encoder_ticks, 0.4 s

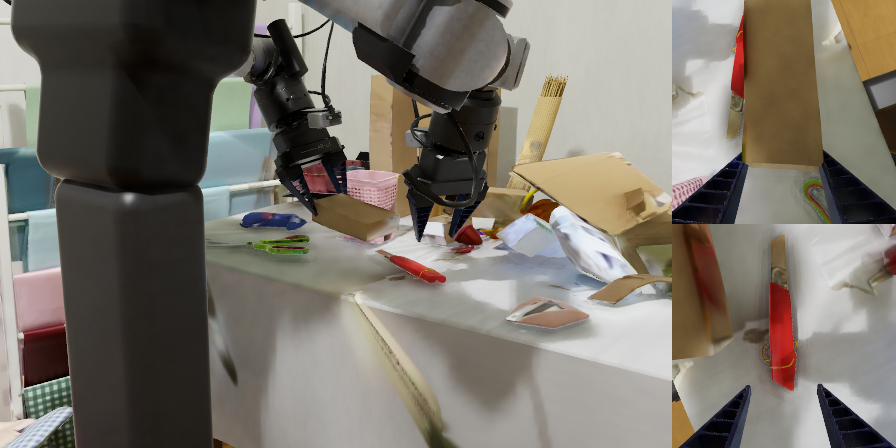R joints 0 -65 4 -119 -74 72 -129, 294 -287 77, 19 38 -90, 90 -44 0, 57. L joints -71 40 -75 -109 68 51 112, 283 -91 98, -2 -56 -83, -94 28 -16, 58. Camera -682 -868 350, 76 61 -22, 62 -78 0
2043,1311,2097,696,1201,2866,581,57,1245,2498,1192,805,2823,2623,3324,58

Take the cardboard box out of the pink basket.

2045,1311,2097,696,1201,2865,580,56,1336,2448,1179,961,2934,2543,3447,17
